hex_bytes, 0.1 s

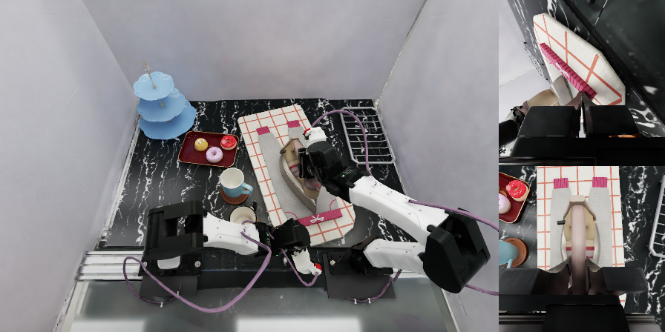R 172 721 434, -19 60 78, 97 1 24, 26. L 144 807 244, 61 71 34, -62 70 -35, 0. Camera 850, -2 86 51, 100 3 0

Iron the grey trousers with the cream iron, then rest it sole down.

8E07FF7C7800800800FFF800800800800800800FFF
